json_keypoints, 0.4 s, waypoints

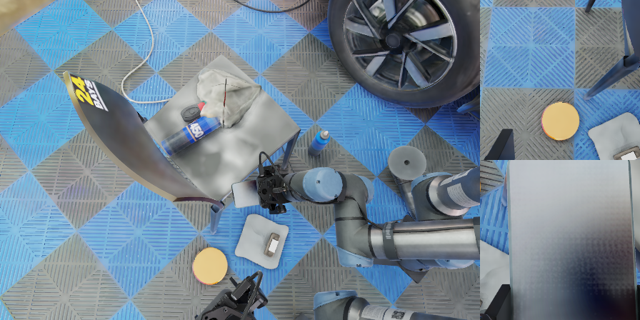R 485 23 462, 37 19 -91, 79 -58 20, 80. L 370 299 756, 49 3 -87, 3 -100 -2, 88. Camera 400 207 1383, 22 -21 -95, -70 -72 0
{"right": {"points": [440.7, 0.5, 571.4, 445.2, 51.8, 451.9, 524.8, -6.0, 472.3]}, "left": {"points": [311.8, 295.6, 860.7, 371.9, 245.4, 755.0, 368.7, 353.0, 757.0]}}

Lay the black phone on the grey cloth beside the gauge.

{"right": {"points": [388.6, -8.4, 560.6, 410.6, 36.0, 447.2, 463.4, 12.6, 464.4]}}
